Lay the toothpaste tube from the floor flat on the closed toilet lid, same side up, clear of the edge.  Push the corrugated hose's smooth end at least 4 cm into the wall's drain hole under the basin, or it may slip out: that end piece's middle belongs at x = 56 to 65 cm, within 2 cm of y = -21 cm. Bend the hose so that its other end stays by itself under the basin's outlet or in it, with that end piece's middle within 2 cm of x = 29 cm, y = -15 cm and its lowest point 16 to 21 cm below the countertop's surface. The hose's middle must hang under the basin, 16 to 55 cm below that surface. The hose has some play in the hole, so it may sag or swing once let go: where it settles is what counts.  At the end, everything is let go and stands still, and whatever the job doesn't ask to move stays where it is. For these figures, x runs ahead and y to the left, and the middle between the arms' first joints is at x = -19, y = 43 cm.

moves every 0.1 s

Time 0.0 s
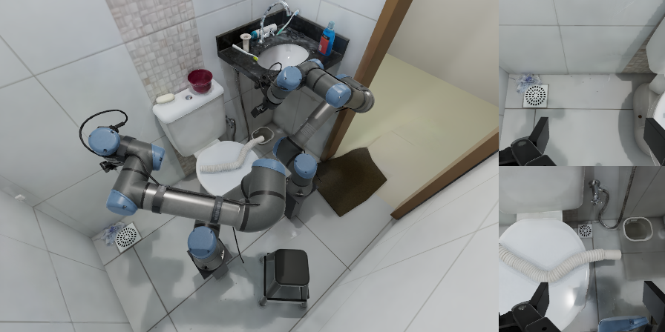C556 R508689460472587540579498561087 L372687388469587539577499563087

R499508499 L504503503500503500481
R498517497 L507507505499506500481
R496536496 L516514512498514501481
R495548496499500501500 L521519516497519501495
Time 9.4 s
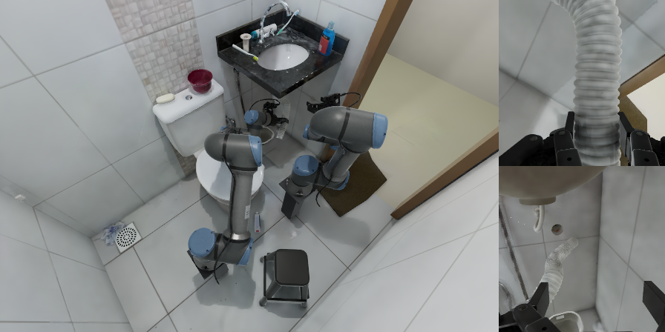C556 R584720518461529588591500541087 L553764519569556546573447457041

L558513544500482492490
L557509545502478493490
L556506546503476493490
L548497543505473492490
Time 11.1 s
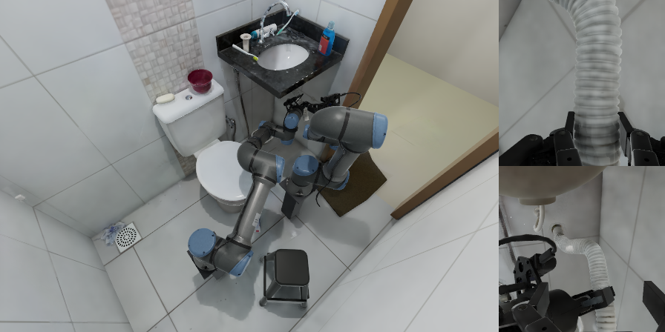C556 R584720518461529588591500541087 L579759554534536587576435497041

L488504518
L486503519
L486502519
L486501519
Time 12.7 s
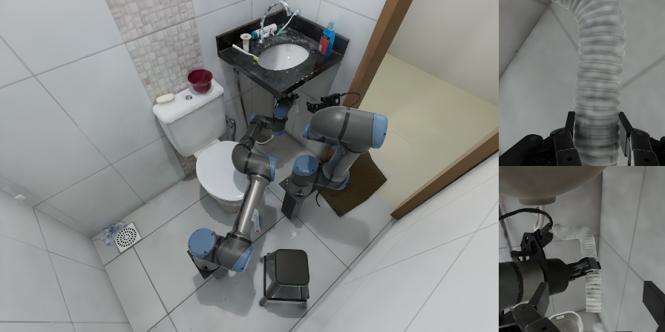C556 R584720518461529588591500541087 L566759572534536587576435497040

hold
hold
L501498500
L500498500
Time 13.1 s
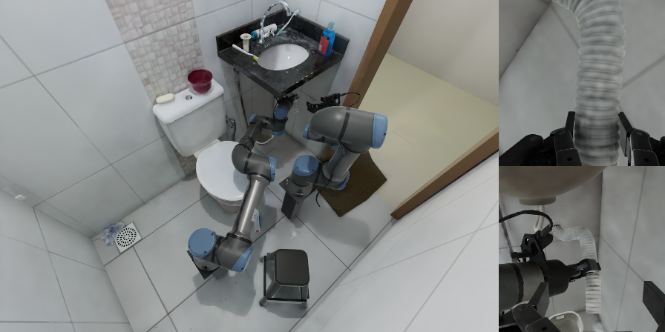C556 R584720518461529588591500541087 L566759572534536587576435497040

hold
hold
hold
hold
hold
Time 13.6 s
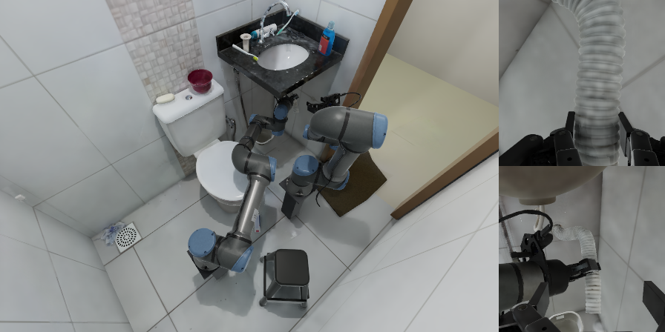C556 R584720518461529588591500541087 L566759572534536587576435497040

hold
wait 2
L494502501
L487504503499499498490
L478509500498498496490
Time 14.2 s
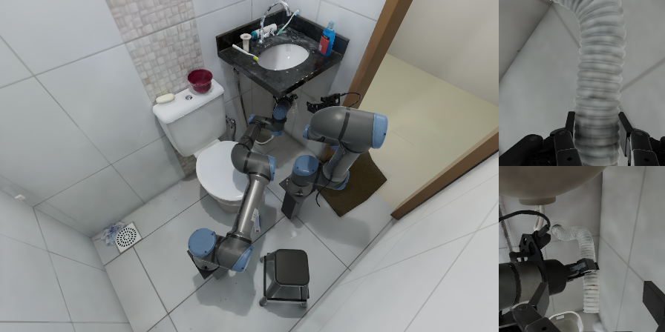C556 R584720518461529588591500541087 L564760572534536587575434498040

L472513496497497493490
L467519486494496491490
L463521482492495489490
L462524477489493488490
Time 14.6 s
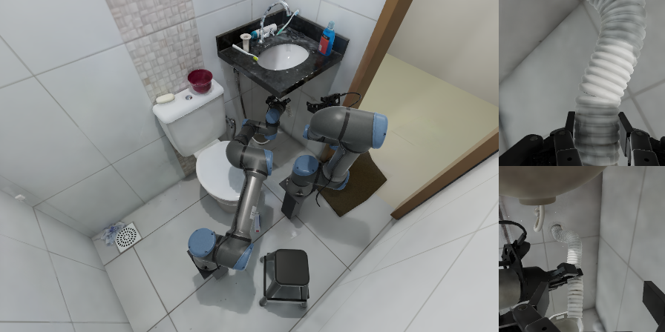C556 R584720518461529588591500541087 L553766567534539586567426506040

L461523478488492487490
L468520480487492487490
L476516483487494487490
L486512486487494488490
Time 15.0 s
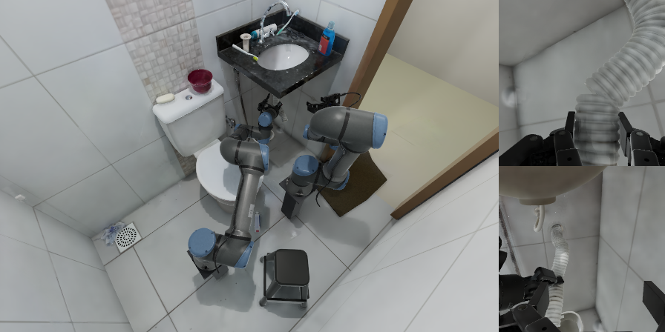C556 R584720518461529588591500541087 L543772560534545583555419522040

L490510487487494488490
L495506491488493487490
L498504493488493485490
L504499498489493483490
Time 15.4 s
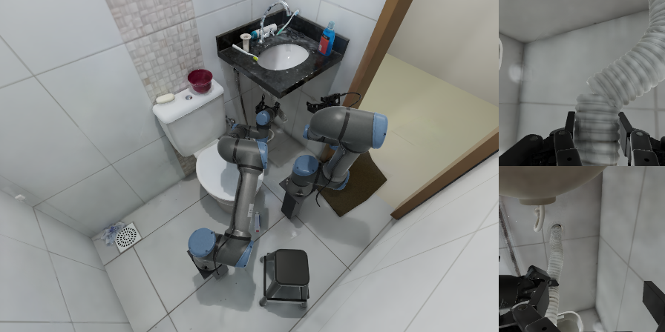C556 R584720518461529588591500541087 L541774556536552578536415539041

L508496500489492482490
L512491504490492480490
L514489506490492479490
L516486509492493478490
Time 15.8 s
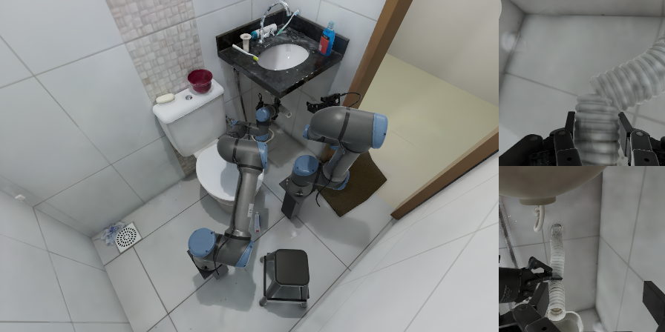C556 R584720518461529588591500541087 L546769558542551575510415552041

L516488510492493479490
L516487510493493479490
L515485511493493478490
L514485511493494478490
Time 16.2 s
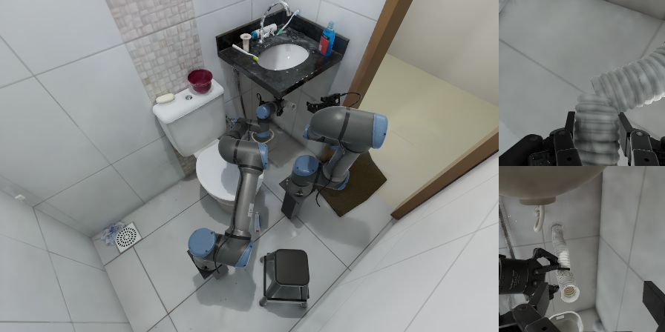C556 R584720518461529588591500541087 L552762561549545575483421558041

L513485511493494478490
L511486511492495478490
L510486511492494478490
L509486511491495478490
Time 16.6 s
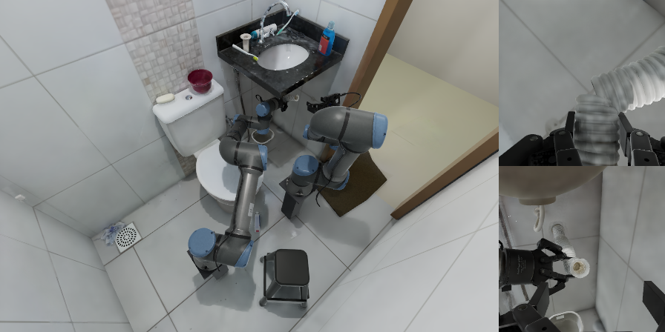C556 R584720518461529588591500541087 L556756565555538575461432562041

L507487510491495478490
L506488509491496478490
L505488509491495478490
L503489509490495479490
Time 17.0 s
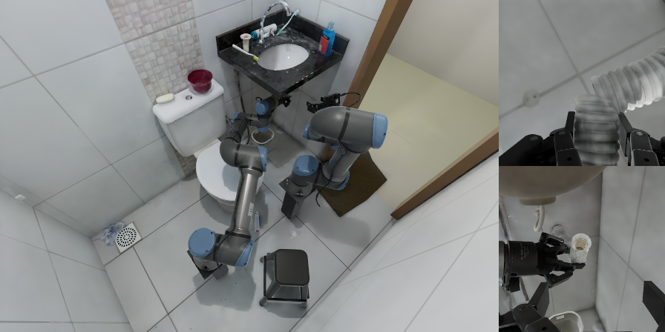C556 R584720518461529588591500541087 L559749568560529575439455566041

L502489508490495478490
L500490506490496479490
L499490505490495478490
L496492503490495479490
